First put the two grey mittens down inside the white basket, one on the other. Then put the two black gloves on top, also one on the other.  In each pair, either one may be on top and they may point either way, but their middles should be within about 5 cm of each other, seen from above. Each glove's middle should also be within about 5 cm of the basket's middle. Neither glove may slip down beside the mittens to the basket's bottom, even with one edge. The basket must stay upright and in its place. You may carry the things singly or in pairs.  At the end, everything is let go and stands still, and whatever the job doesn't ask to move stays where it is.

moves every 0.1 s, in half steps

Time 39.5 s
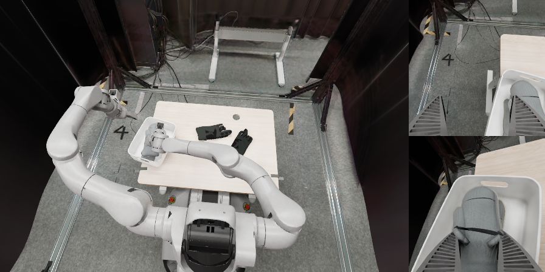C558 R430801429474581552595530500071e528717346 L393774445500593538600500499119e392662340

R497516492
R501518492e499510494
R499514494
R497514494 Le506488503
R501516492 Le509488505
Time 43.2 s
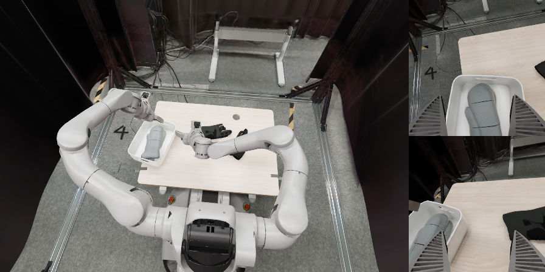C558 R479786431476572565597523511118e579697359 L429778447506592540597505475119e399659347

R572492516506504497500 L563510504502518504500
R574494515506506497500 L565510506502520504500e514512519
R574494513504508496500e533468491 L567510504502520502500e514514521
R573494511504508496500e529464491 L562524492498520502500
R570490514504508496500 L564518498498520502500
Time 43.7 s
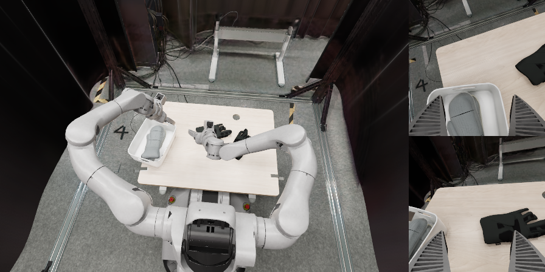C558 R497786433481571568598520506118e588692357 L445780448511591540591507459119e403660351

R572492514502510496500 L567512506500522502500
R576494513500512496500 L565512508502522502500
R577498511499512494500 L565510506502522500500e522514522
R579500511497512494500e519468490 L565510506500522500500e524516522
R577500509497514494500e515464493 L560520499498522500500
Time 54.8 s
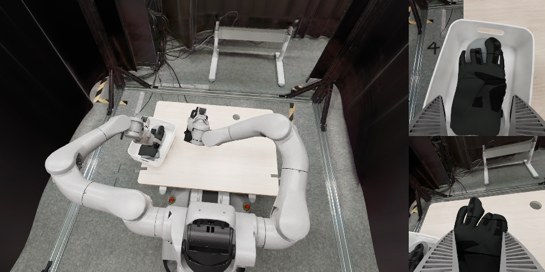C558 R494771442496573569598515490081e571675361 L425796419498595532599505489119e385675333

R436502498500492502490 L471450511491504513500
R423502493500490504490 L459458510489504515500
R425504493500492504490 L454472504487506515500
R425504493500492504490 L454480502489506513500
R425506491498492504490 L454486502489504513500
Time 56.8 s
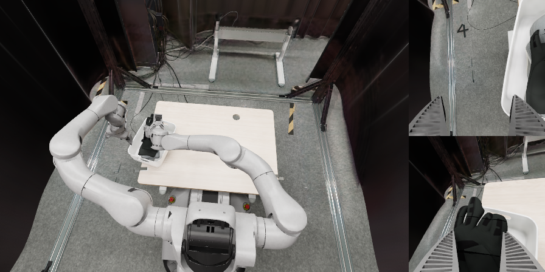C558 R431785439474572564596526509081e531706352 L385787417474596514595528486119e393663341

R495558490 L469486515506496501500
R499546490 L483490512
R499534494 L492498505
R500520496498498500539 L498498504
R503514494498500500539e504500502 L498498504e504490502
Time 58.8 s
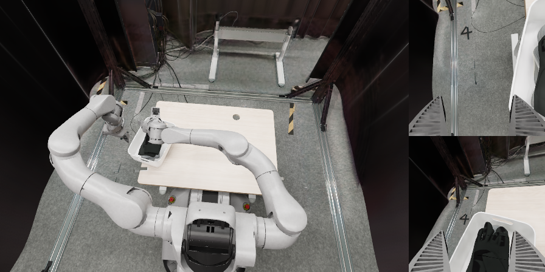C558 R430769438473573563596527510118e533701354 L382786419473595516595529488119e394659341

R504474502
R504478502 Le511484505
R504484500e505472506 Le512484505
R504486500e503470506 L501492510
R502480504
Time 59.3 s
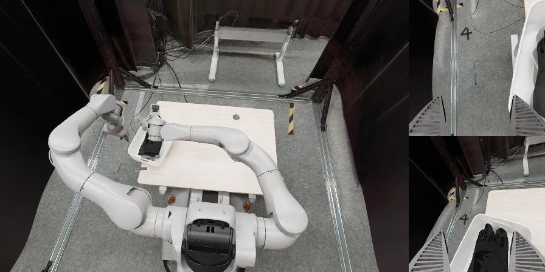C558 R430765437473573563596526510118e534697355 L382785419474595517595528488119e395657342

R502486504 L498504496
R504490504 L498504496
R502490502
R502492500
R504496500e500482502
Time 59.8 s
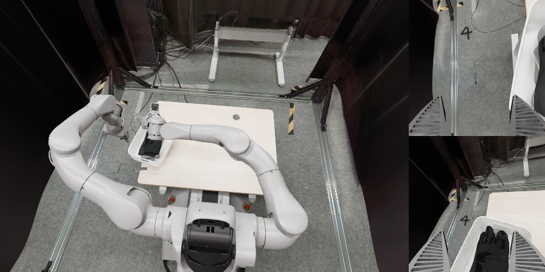C558 R430763438473573563596527510118e534695355 L382786419474595516595529488119e396657342

Re502482502 Le506490503
R500496504 Le506490501
L501494506
hold
R504500502 L498502496
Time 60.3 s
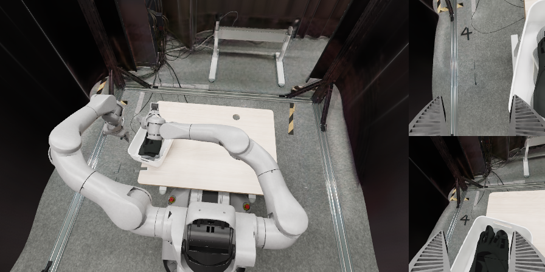C558 R430762438473573563596526510118e534693356 L382785419474595517595528488119e396656342

L498502496
hold
hold
hold
hold
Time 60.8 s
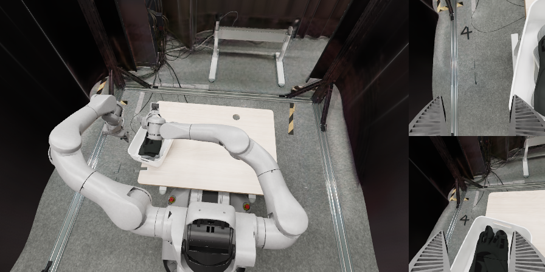C558 R430762438474573563596526510118e534693356 L382786419474595516595528488119e397656343

hold
hold
hold
hold
hold
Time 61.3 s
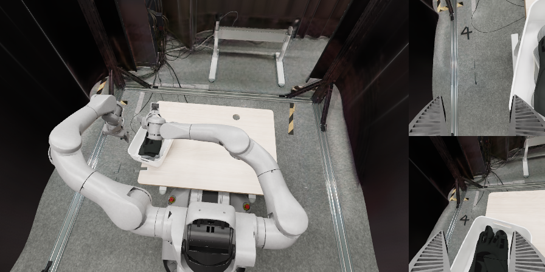C558 R431762438474573563596526510118e534693356 L382786419474595516595528488119e397655343

hold
hold
hold
hold
hold
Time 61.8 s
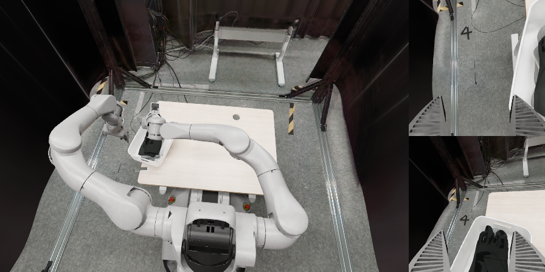C558 R431762438474573563596526510118e534693356 L382786419474595516595528488119e397655343

done
